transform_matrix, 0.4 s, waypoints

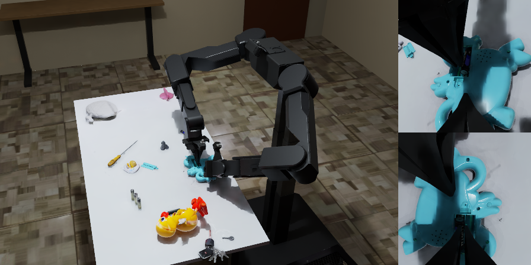R 371 91 49, 1 30 -95, 100 -3 1, 4. L 356 148 38, 27 -79 -55, -94 -10 -32, 0. Camera 857 1492 1202, -27 -78 -56, -94 33 0
right matrix: 0.024 1.000 0.013 0.371 0.953 -0.027 0.303 0.091 0.303 0.005 -0.953 0.049; gripper: 0.004
left matrix: -0.198 -0.942 0.272 0.356 -0.605 -0.101 -0.790 0.148 0.771 -0.321 -0.550 0.038; gripper: 0.000

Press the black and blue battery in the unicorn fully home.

right matrix: 0.022 1.000 0.002 0.365 0.955 -0.022 0.295 0.087 0.295 -0.004 -0.956 0.030
left matrix: -0.160 -0.957 0.243 0.342 -0.632 -0.090 -0.769 0.155 0.758 -0.277 -0.591 0.015
